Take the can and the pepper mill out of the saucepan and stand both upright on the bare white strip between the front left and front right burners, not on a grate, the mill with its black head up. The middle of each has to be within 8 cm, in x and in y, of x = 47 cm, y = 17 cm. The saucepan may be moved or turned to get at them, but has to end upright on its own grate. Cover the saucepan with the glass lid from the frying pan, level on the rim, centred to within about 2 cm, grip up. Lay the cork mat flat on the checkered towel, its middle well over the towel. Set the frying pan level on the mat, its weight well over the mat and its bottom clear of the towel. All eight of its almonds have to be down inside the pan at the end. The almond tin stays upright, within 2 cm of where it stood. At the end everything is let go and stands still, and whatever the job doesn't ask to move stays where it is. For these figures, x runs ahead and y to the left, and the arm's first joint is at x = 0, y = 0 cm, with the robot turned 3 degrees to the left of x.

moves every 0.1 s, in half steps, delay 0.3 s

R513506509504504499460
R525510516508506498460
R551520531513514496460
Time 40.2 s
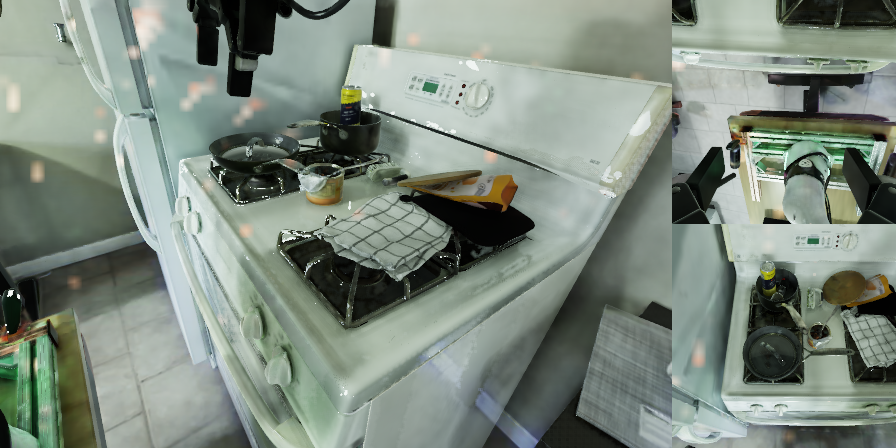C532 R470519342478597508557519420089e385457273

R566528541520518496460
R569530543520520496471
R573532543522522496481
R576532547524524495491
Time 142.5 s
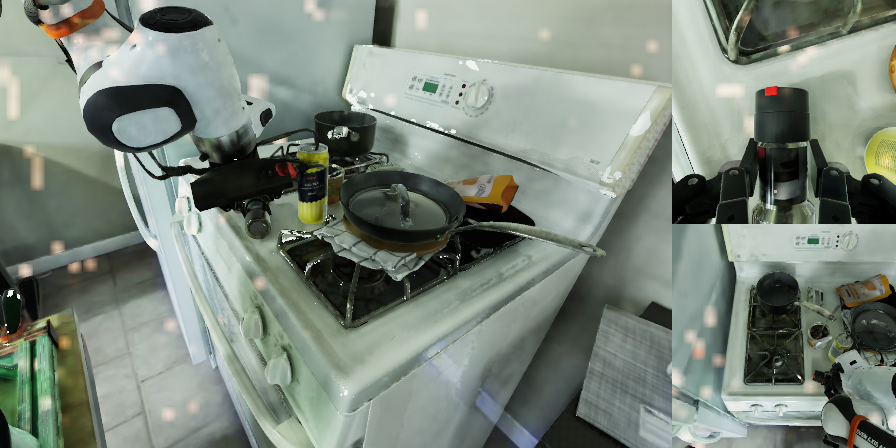C532 R466584387509591541595480524041e407455291

R507494508
R502494501
R498494499
R495494497
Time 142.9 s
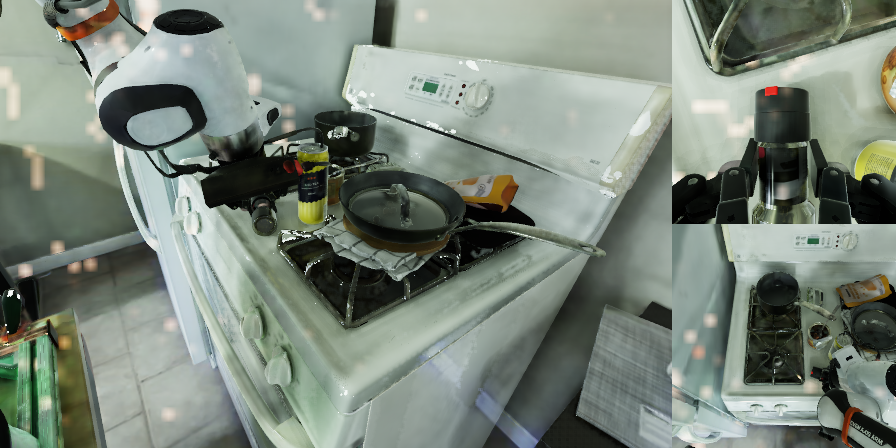C532 R468584391509591540595480524041e408455295

R495494497
R495494497
R495494497
R495494497
R495494497
R495494497
R495494497
R497496497
R497500497
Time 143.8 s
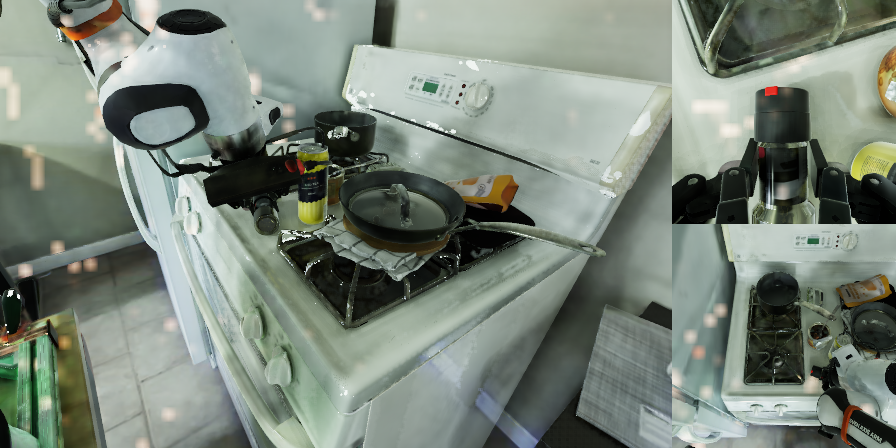C532 R469584391509591540595479525041e408455295

R498502494
R499504496
R501502496
hold
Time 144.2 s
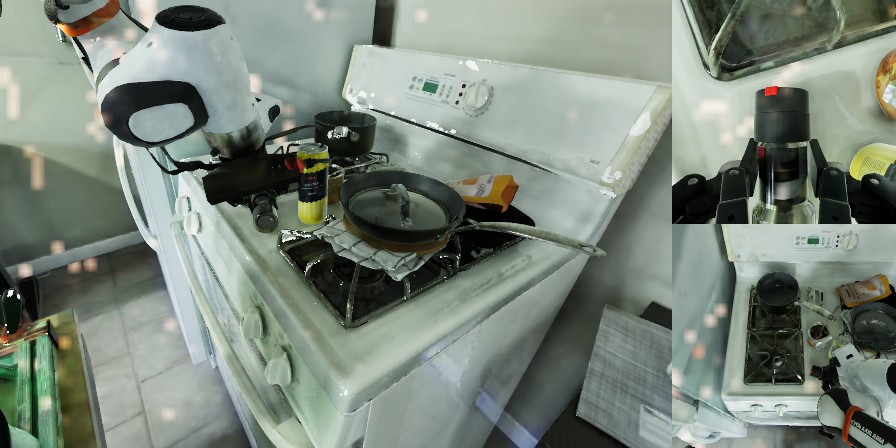C532 R468583391509591541595480525041e408455294

hold
hold
R502500499499500498516
R502500499499500498516
R502500499499500498516
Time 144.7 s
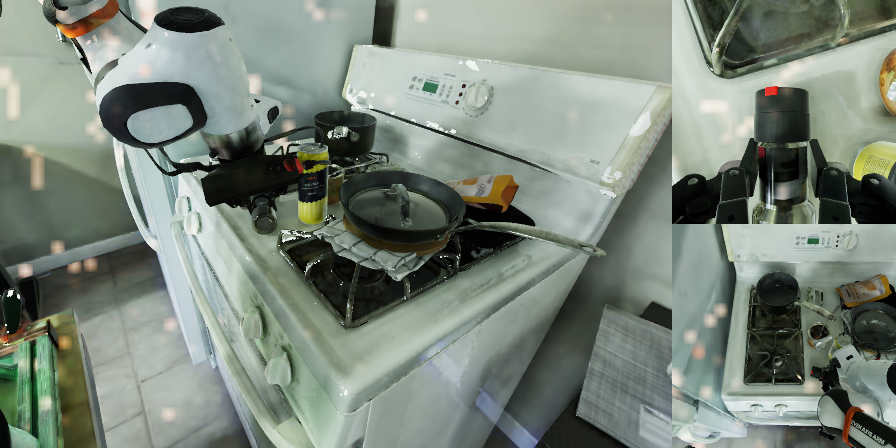C532 R468584391509591541595480525041e408455294

R502502499499500498508
hold
R500504500
R500504500
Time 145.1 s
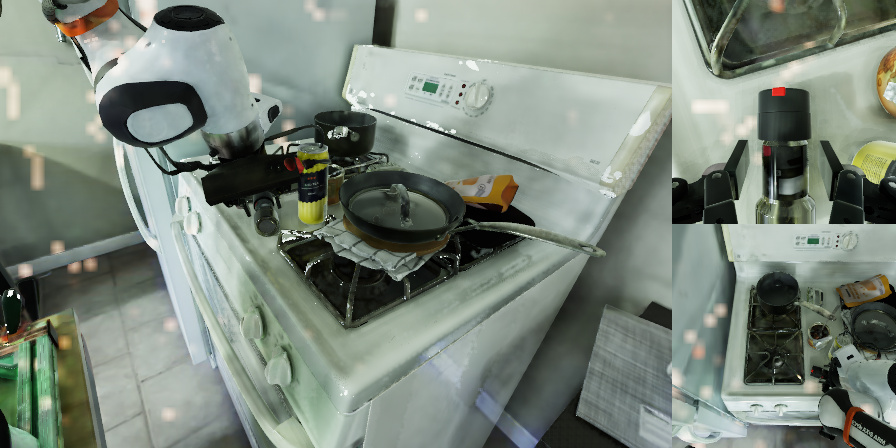C532 R468583391509591541595480524057e408455294

hold
hold
hold
hold
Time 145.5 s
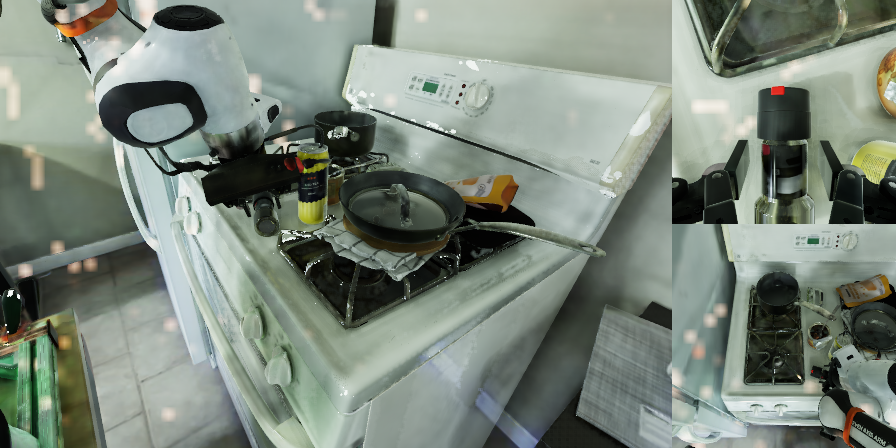C532 R468583390509591541595479525057e408455294

R501502502491504498500
R502500501482504497500
R500502500476506495500
R498502501472506496500
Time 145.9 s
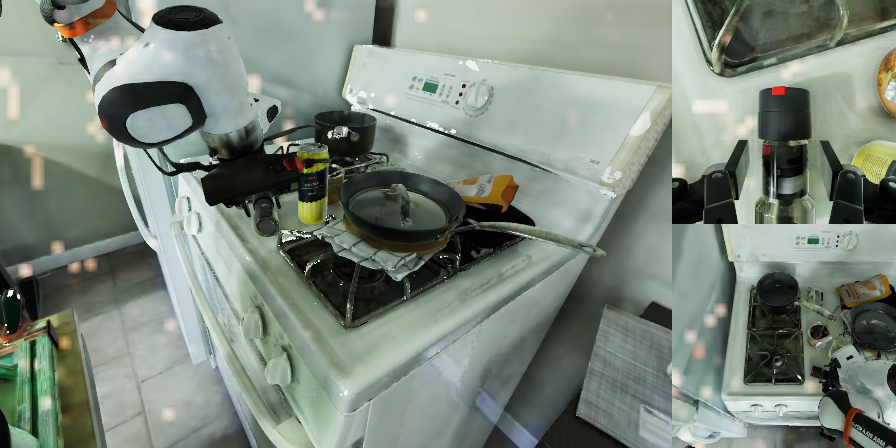C532 R468583390510591540594479525057e408455294

R502498501463508494500
R505496503456510492500
R510494505449512490500
R513494509447514488500
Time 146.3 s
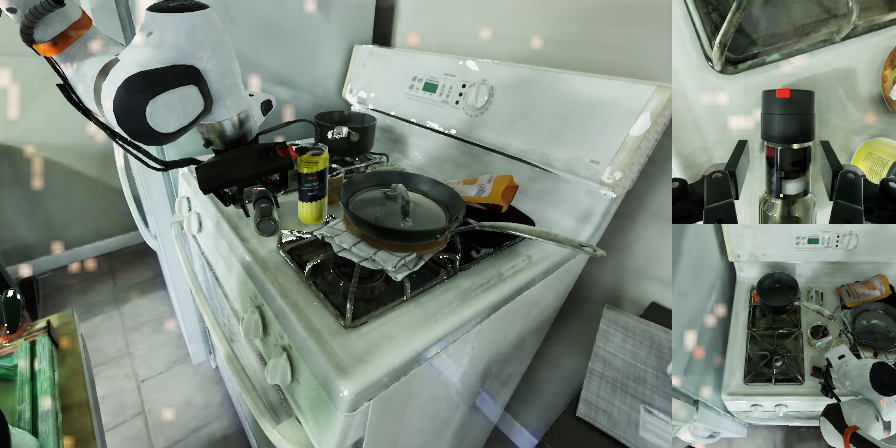C532 R467583390514594530594477526057e406455294

R516498512446514486500
R517502514446514486500
R515506516444514487500
R511508518445514489500
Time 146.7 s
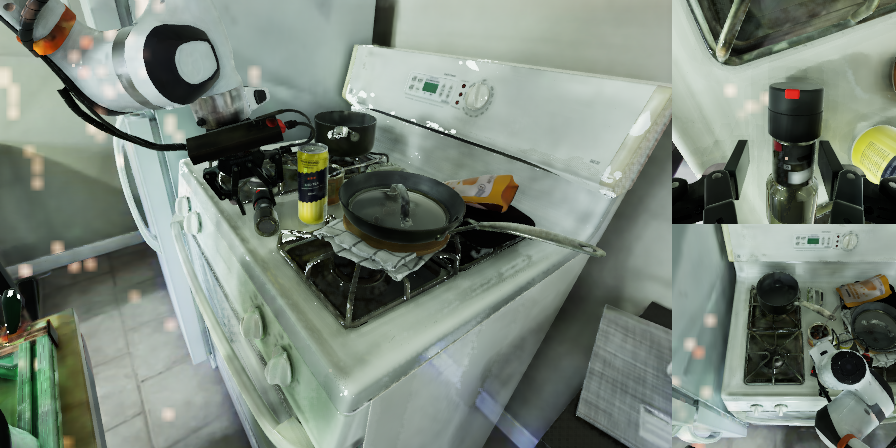C532 R467582388521597509594478527057e405455296

R508508521444512487500
R507510523444512487500
R504510522444512487500
R504512522444512487500
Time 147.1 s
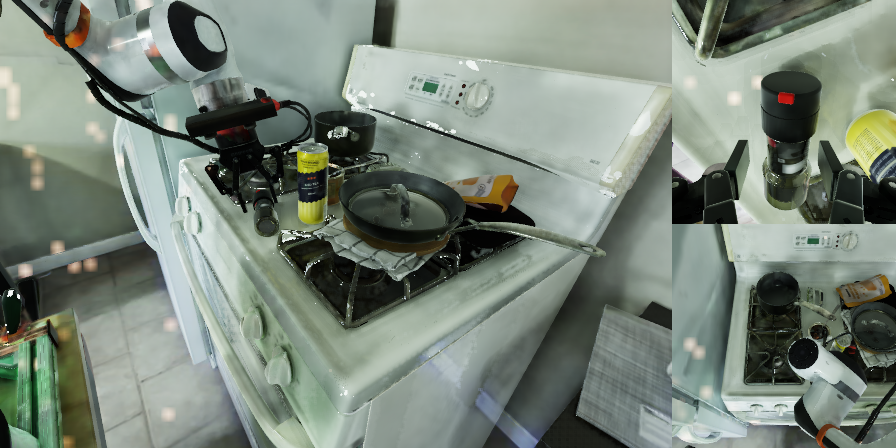C532 R468580387529593479593477528057e410458307

R504512522449512490500
R502514522454512491500
R502514520462510492500
R501512518469508494500
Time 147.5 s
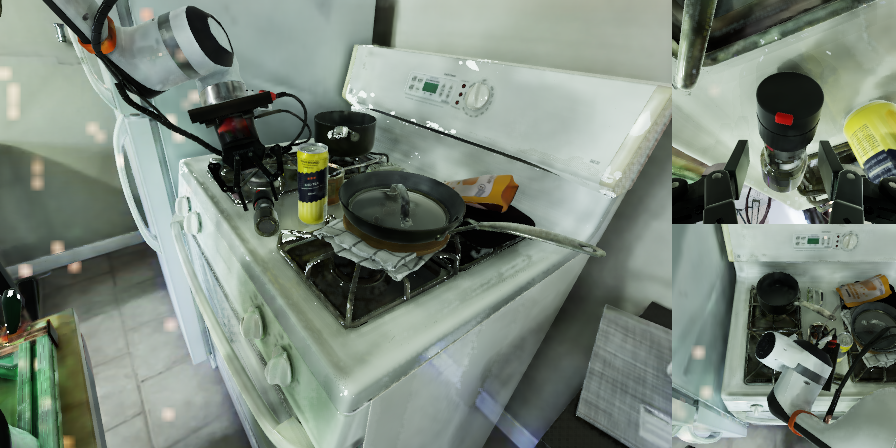C532 R468580387535582455593477530057e415463320

R498508515480506497500
R498504513487504499500
R496502509492504500500
R495498506492502500500
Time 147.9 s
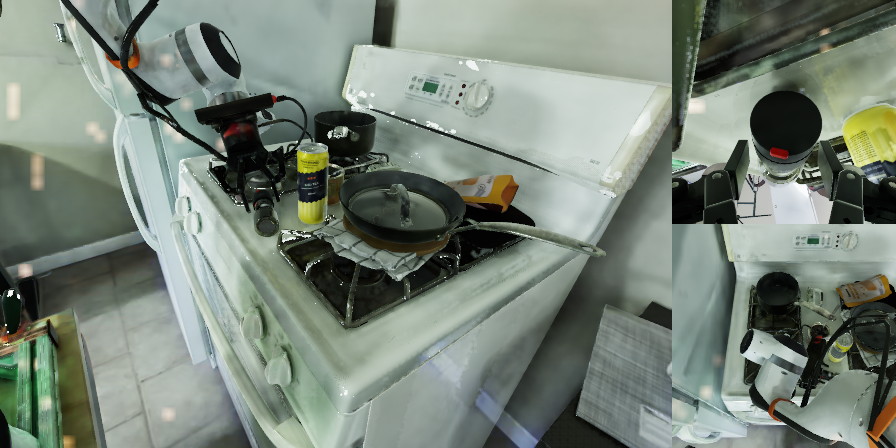C532 R469581389536572441593478530057e418470331

R495500504492502500460
R495502504494502500460
R497506503496502501460
R499504502498502501460
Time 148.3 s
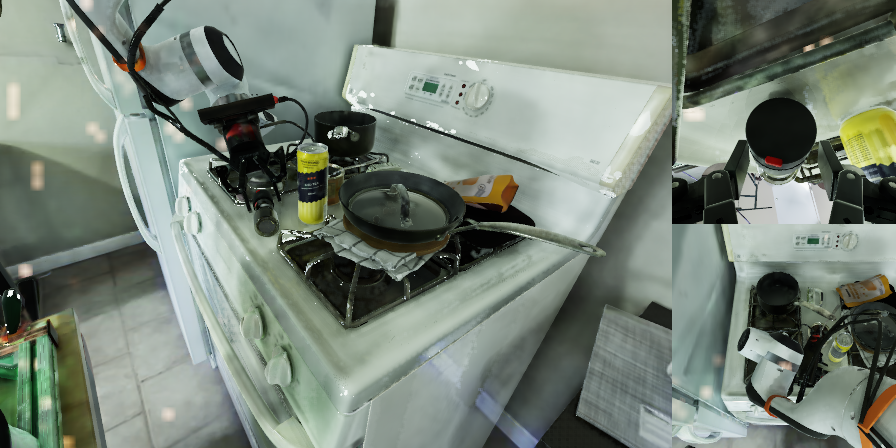C532 R469581389536570438593478529054e419472333

R498506501501500502460
R498506501501500502460
R498506499
R498506499
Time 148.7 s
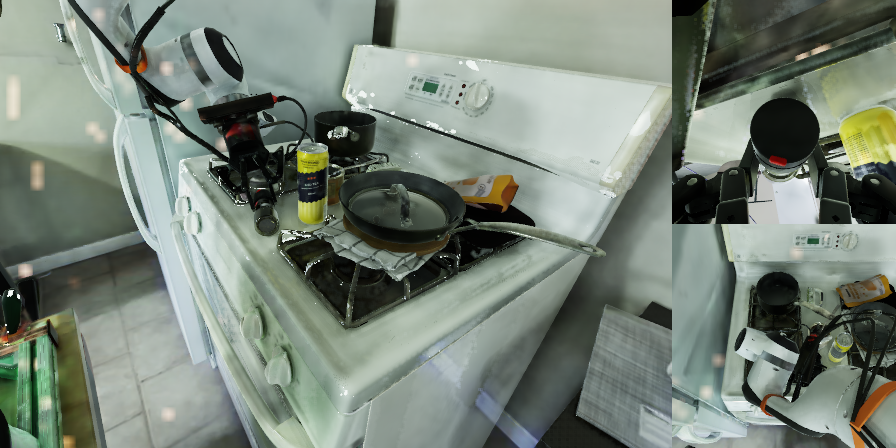C532 R469581390536568436593478530041e418473335

R498506499
R498506499
R498506499
R498506499
R498506499
R498506499
R498506499
R498506499
R498506499
R498506499
R498506499
R498506499
R498506499
R498506499
R498506499
R495496497503500503490
R493486496507500504490
R490466495515498508490
R487446491524496512490
R487432485535494515490
R489420476542494515490
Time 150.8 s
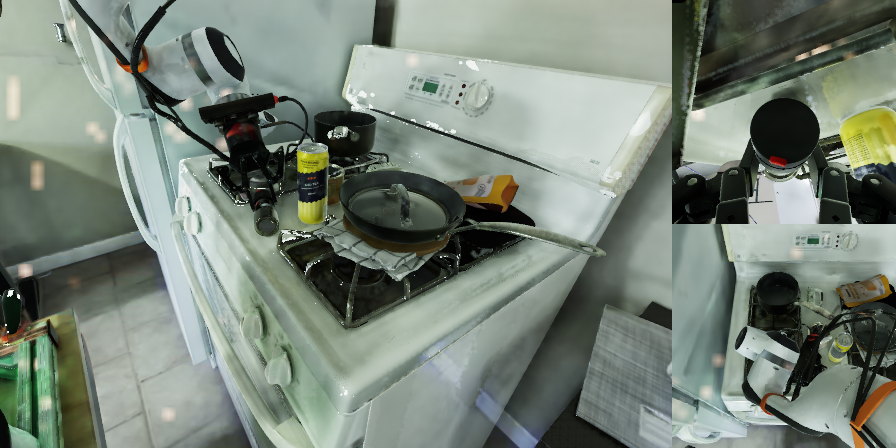C532 R469581390535569437594480529041e418472334

R493418469546492516490
R493420462548492515490
R492426459550490515490
R492432457550490515490
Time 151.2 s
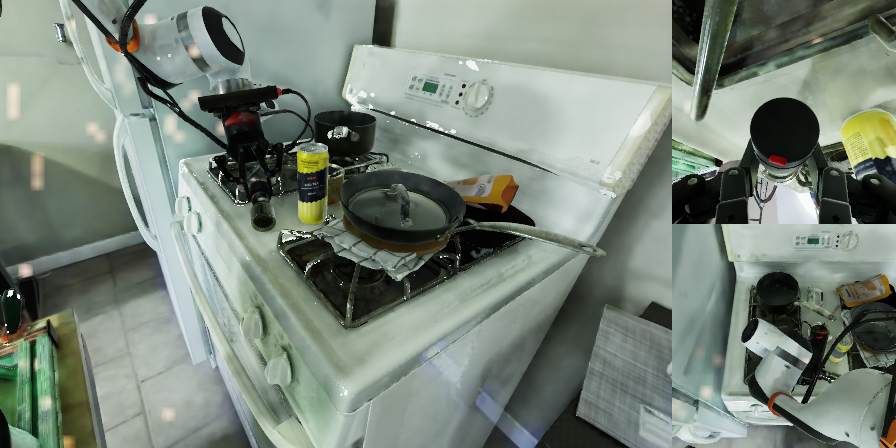C532 R467577392528581449595485527041e416467326

R492434457550490515490
R492436457550490515490
R492440459550490515490
R494444458550492515490
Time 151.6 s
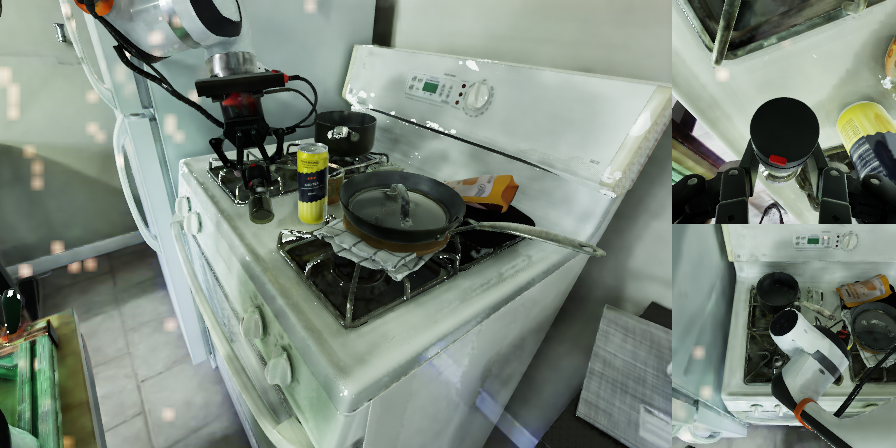C532 R466571391519594471596489526041e411459310

R500454456550492515490
R504462457550490515490
R510472455550490515490
R512476457550490515490
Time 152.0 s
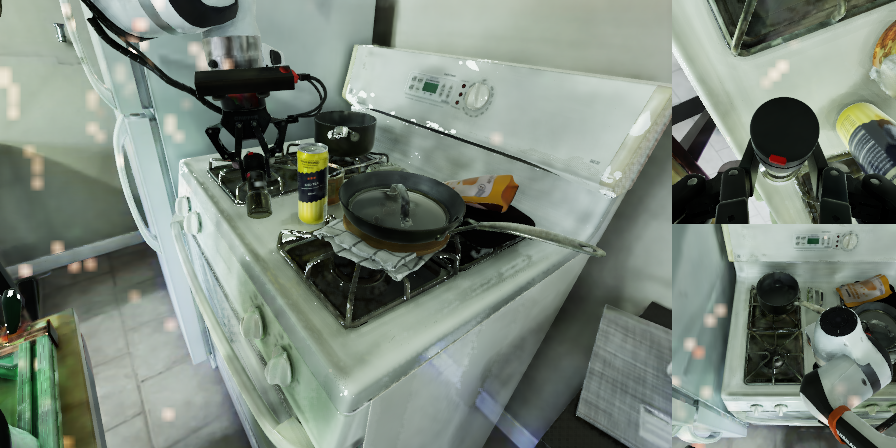C532 R466565389508600496596493526041e405455296

R511480459550490515490
R508480464550490515490
R505480467552490514490
R504478472552488514490
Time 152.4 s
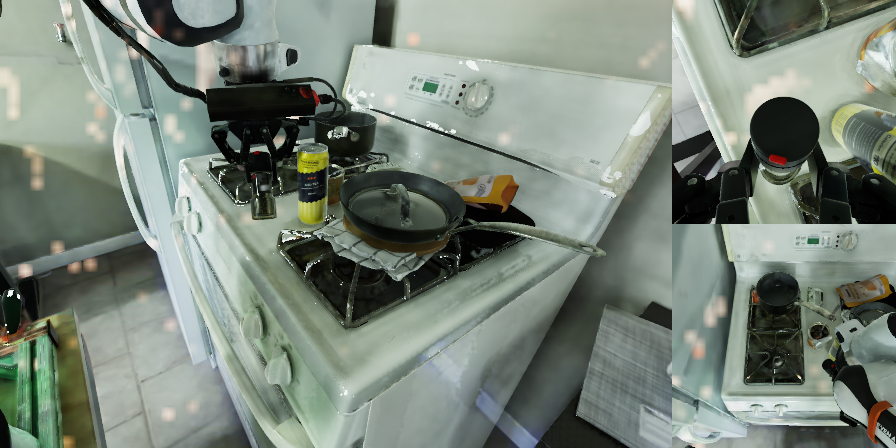C532 R470564384497598521596497527041e402454286

R505478476552488514490
R507480481552488514490
R504488491546490514490
R498492501537488512490
